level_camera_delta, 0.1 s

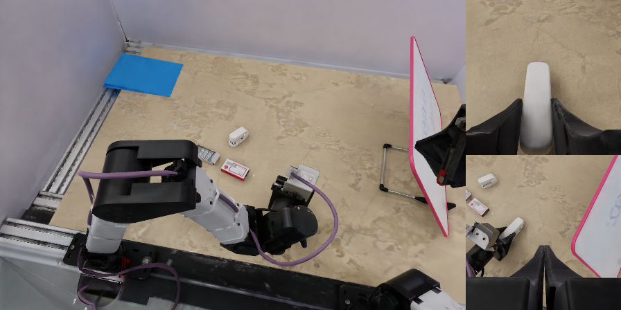R 280 352 250, -15 43 89, 99 0 17, 0. L 150 658 326, 41 26 87, 91 -1 -42, 29. Camera 711, 0 84 54, 100 0 0

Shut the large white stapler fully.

R500500500500500500500 L494521499502497504494
